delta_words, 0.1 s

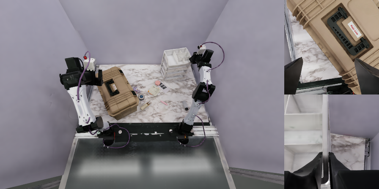R 469 708 799, -20 31 93, 98 1 21, 10. L -305 582 436, 11 71 70, 99 0 -15, 86. Camera 953, 1 87 49, 100 -1 0

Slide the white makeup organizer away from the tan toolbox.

R right 24 up 25 near 6 tipaway 3 ccw 6 tipleft 2 close 10 L open 1
